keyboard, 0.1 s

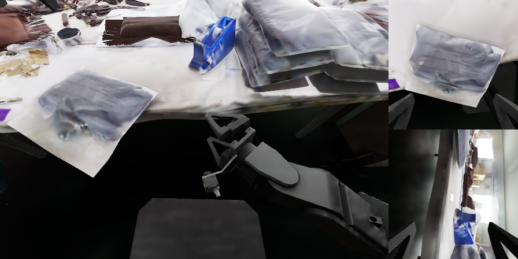R 42 301 181, -65 18 74, -11 -98 14, 90. L -289 98 315, 3 99 14, 99 -1 -16, 99. Base. Camera 337, 0 86 52, 100 0 0

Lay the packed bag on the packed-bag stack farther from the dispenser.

R> a14 f3 w1 q2 L> x1
